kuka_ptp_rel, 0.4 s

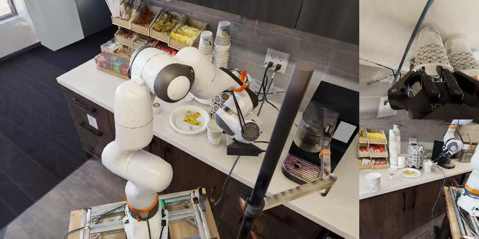R joints -40 7 -28 -140 90 141 -131, 278 -470 104, 69 -18 -70, 25 97 0, 36. Camera -578 -31 1022, 73 -14 -67, -19 -98 0

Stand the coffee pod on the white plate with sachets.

PTP_REL {A1 0.17, A2 -3.62, A3 -0.31, A4 -0.80, A5 -4.05, A6 1.01, A7 3.78}
GRIP(36.2)
